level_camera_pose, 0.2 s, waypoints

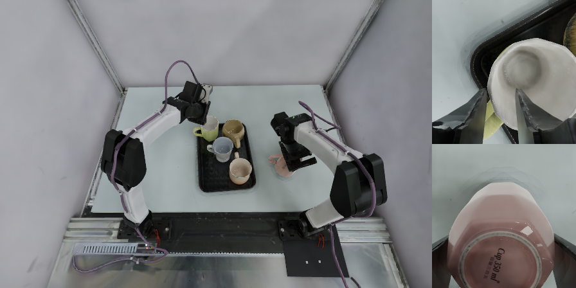R 286 757 368, 47 88 5, 14 -1 -99, 78. L -76 724 554, 28 77 57, 92 -4 -40, 23. Camera 854, -2 86 51, 100 2 0
R571689342547588505514499401078 L481681389528577557592496460023

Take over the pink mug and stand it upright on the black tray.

R553671348511595529528525407037 L486662384547570554588461472062
